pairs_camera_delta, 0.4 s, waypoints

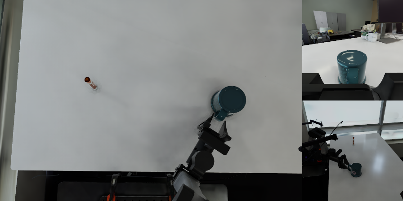R 240 70 863, 54 -81 23, 84 54 -10, 47. Camera 915, 1 -17 -98

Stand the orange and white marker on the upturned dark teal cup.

position x=-31 y=+32 z=-41 rotation rx=+0.6 ry=+0.1 rz=-0.8 grip=-1
